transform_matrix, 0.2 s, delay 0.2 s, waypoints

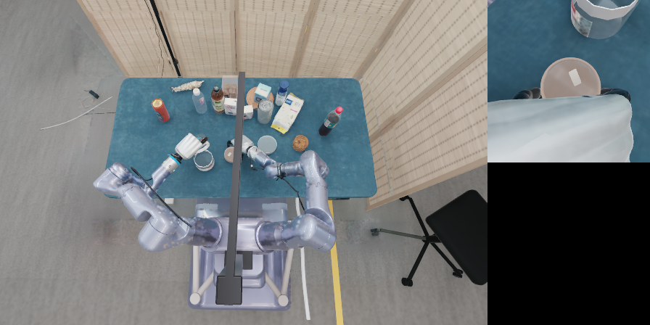R 407 48 21, -33 46 -82, 81 59 1, 84, tips -15 81 131, -23 151 139, -27 79 86, -39 82 70, -56 79 65. L 405 215 146, 41 -20 -89, 49 -77 40, 77, tips 12 84 128, 27 149 139, 30 80 88, 41 82 68, 57 79 64. Camera -34 -14 1213, 31 1 -95, 4 -100 0
right matrix: -0.490 0.807 -0.331 0.407 0.659 0.591 0.465 0.048 0.571 0.009 -0.821 0.021; gripper: 0.084; thumb: -0.015 0.081 0.131; index: -0.023 0.151 0.139; middle: -0.027 0.079 0.086; ring: -0.039 0.082 0.070; little: -0.056 0.079 0.065
left matrix: 0.767 0.495 0.408 0.405 0.605 -0.770 -0.203 0.215 0.214 0.403 -0.890 0.146; gripper: 0.077; thumb: 0.012 0.084 0.128; index: 0.027 0.149 0.139; middle: 0.030 0.080 0.088; ring: 0.041 0.082 0.068; little: 0.057 0.079 0.064

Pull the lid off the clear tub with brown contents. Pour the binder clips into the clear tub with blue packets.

right matrix: -0.485 0.806 -0.339 0.407 0.661 0.592 0.461 0.041 0.572 -0.001 -0.820 0.027; gripper: 0.101; thumb: -0.015 0.076 0.133; index: -0.022 0.156 0.138
left matrix: 0.680 0.379 0.628 0.393 0.539 -0.839 -0.077 0.225 0.497 0.391 -0.775 0.136; gripper: 0.058; index: 0.027 0.148 0.139
